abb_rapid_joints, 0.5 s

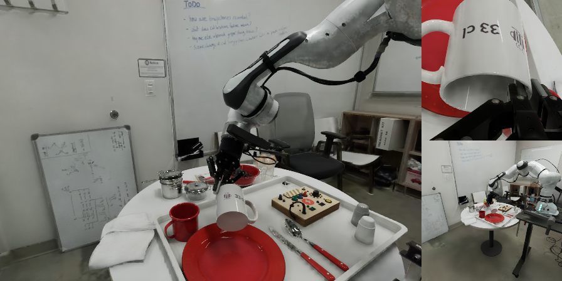R joints -22 64 36 -86 5 119 12, 587 214 153, -39 58 -72, 30 82 49, 7. Camera 127 485 445, 85 -46 -26, -48 -87 -3
MoveAbsJ [-22.2,63.8,36.5,-86.0,5.2,118.6,11.6], vmax, fine, tool0;
g_MoveTo 7.4;

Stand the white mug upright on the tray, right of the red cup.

MoveAbsJ [-17.4,48.9,30.9,-105.5,-3.5,147.8,14.3], vmax, fine, tool0;
g_MoveTo 0.0;
